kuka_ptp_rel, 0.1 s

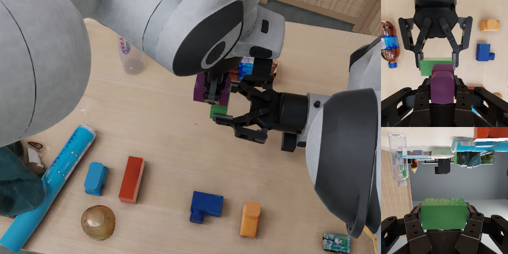R joints 15 32 -19 -129 92 80 -24, 479 -26 173, 1 100 0, -100 1 0, 60. L joints -3 1 -27 -126 1 128 16, 466 -10 243, 1 0 -100, -100 2 -1, 29. Camera 76 -33 897, 42 7 -90, 17 -99 0

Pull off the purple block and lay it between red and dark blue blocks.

R: GRIP(19.9)
L: PTP_REL {A1 -0.04, A2 -0.07, A3 0.01, A4 -0.07, A5 0.03, A6 0.05, A7 -0.07}
L: GRIP(0.2)
